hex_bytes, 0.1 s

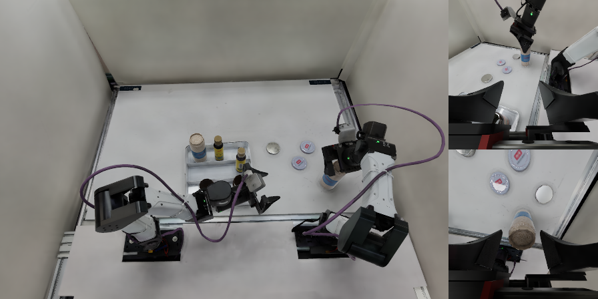R 388 819 404, -11 90 42, 97 0 23, 86. L 134 768 318, 93 1 37, 37 0 -93, 85. Camera 950, -2 86 51, 100 2 0

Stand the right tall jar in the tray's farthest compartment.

8018057FF800800800006800800800800800800006
